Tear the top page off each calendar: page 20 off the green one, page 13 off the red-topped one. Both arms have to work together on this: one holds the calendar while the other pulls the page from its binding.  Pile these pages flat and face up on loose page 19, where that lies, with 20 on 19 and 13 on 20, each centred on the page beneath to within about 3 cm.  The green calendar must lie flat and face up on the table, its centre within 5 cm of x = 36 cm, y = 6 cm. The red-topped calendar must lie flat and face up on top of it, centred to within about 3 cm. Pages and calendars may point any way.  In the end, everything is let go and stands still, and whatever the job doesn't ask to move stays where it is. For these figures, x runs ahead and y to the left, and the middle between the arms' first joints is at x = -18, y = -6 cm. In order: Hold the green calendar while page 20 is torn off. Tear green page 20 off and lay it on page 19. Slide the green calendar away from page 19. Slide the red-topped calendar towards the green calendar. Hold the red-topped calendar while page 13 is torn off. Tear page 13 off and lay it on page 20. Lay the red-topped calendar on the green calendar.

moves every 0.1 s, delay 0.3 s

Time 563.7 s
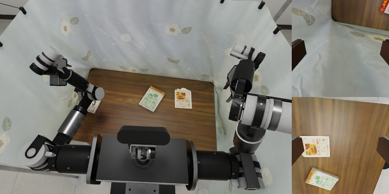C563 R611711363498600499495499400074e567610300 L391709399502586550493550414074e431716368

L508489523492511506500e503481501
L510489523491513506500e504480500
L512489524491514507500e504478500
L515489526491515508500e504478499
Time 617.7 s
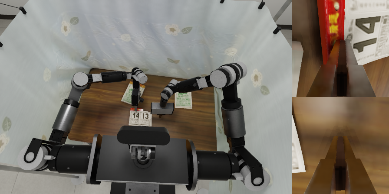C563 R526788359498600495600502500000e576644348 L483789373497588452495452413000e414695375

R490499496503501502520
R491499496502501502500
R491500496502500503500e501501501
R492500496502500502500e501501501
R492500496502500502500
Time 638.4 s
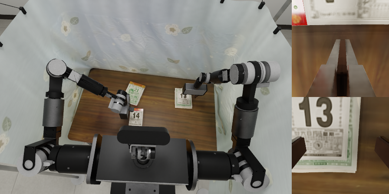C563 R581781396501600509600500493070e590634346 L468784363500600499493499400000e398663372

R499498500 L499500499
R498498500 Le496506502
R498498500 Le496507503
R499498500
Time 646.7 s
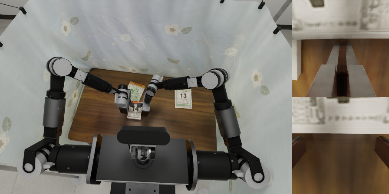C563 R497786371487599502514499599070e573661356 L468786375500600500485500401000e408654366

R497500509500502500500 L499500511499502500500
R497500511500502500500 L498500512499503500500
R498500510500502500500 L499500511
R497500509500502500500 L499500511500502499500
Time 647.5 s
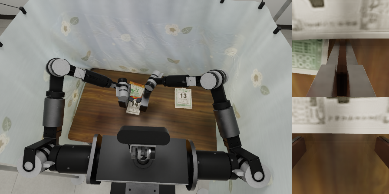C563 R495786380487599503521500598070e573665358 L466786385500600499480499402000e403659369

R497500509500502500500 L499500511
R497500509500502500500e496500498 L499500511500502499500
R497500511500502501500 L498500513500503499500
R498500510500502501500 L499500512
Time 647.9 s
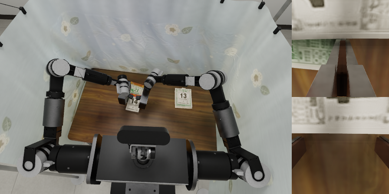C563 R495786384488599503523500597070e572667358 L466786390499600499477499403000e402661371

R497500509500502500500 L499501511500502500500
R497500511500502500500 L498501512
R497500510 L499500511500502500500
R497500510500502500500 L499500511
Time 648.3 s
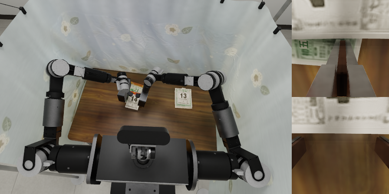C563 R494786388487599504527500596070e571668358 L465786396500600500473500404000e401664372

R497500511500503500500e493502498 L499500513500502500500
R497500509e494501497 L499500511
R498500510501502500500 L499500511500502500500
R497500511 L499500513500503500500
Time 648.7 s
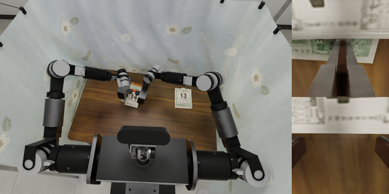C563 R493786393487599504530501595070e570670358 L465786401500600500470500404000e400666373

R497500509500502500500 L499500511
R497502509 L499502510499502499500
R497503510500502500500 L499504512
R497503508 L499504509500501500500
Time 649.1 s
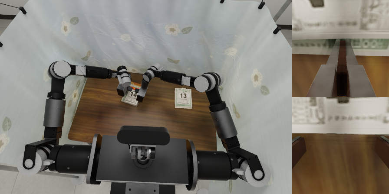C563 R492786397488599505533500595070e568672358 L464786406499600500468500405000e400669374

R498504506500501500500 L499504506
R498505505 L499505506500502500500
R498504503 L500504504
R499503501e495498497 L500503501
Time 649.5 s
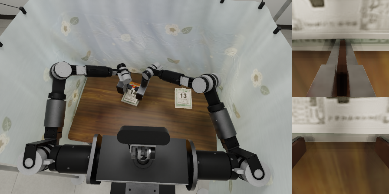C563 R492788401488599505535500594070e566675358 L464788410500600500466499406000e400672374

R502502499e498494497 L498502500
R506500498 L495501501
R505494498 L495495502
R504488499 L496489501
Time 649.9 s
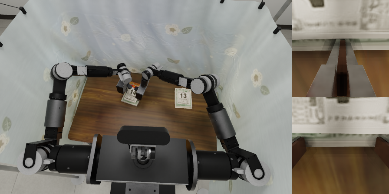C563 R491789401488599505535500594070e565675358 L463789411500600499464499407000e400673375

R502486500 L498486501
R501486500 L498486501
R501487500 L499487501500500500540
R500487501 L500487500500500500540
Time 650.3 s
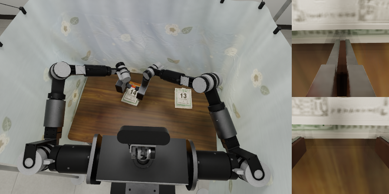C563 R493785400488599505535500594070e567672358 L462786412500600499464499407000e398671374

R503487501 L503487500500500500540
R506487500 L505487501500500500535
R506487500 L506487501500500500522
R506487501 L506488500500500500506
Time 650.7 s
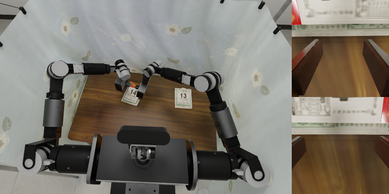C563 R494780400487599505535500594070e568668357 L462780412500600499465499406052e397669374

R506488501 L507488500
R506488500 L506488500
R507488500 L506487500
R507487501 L506487500
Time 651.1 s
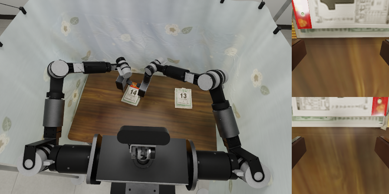C563 R496775400487599505535500594070e571664357 L465775412500600499465499406074e399666373

R506487501 L506488501
R503493500 L504493501
L501498500
hold
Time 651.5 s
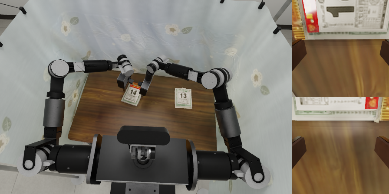C563 R499769400488599505535500594070e573660356 L467770412500600499465499406074e400664372

hold
hold
hold
hold
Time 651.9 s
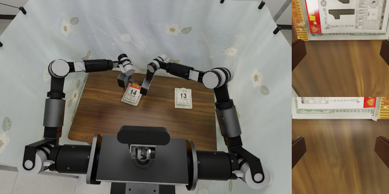C563 R499769400488599505535500594070e574659356 L468769411500600499465499406074e401664372

hold
hold
hold
hold
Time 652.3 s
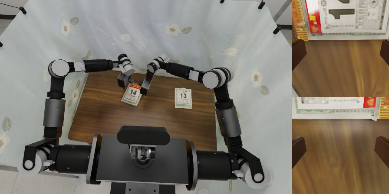C563 R499769400488599505535500594070e574659356 L468769412500600499465499406074e401664372

hold
hold
hold
hold
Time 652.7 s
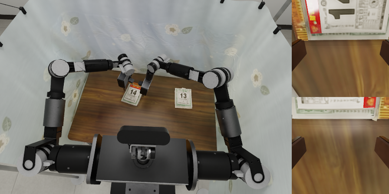C563 R499769400488599505535500594070e574659356 L468769412500600499465499406074e401664372

hold
hold
hold
hold
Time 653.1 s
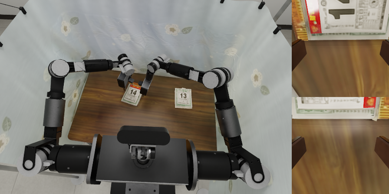C563 R499769400488599505535500594070e574659356 L468769412500600499465499406074e401664372

done
